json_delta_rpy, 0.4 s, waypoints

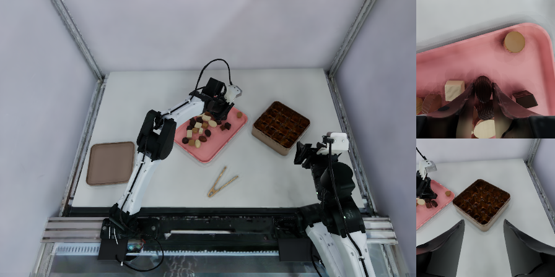R 211 -301 253, 99 -3 -10, -3 -100 -4, 54. L 491 -45 21, 36 -53 -77, -83 -56 1, 25. Camera -171 -3 957, 50 3 -87, 0 -100 -3

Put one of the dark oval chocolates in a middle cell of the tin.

{"right": {"rotation": {"roll": -0.1, "pitch": 0.1, "yaw": 0.0}}, "left": {"position": {"x": -12.8, "y": -50.1, "z": 89.6}, "rotation": {"roll": -7.7, "pitch": -7.5, "yaw": -3.1}, "grip": 0.00}}
